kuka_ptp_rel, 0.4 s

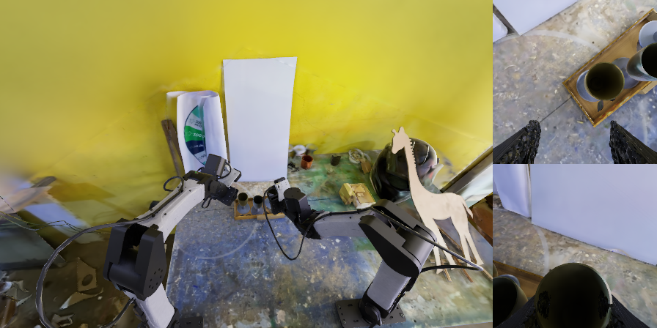R joints 35 103 45 34 13 6, 413 -70 112, 85 32 -41, 35 -94 0, 39. L joints -23 103 82 -40 8 13, 402 110 147, 39 -32 -87, -63 -78 0, 56. Camera -59 71 810, 68 -5 -73, -9 -100 -2

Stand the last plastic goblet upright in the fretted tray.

R: PTP_REL {A1 0.05, A2 0.05, A3 -0.08, A4 0.12, A5 0.04, A6 0.02}
R: GRIP(32.9)
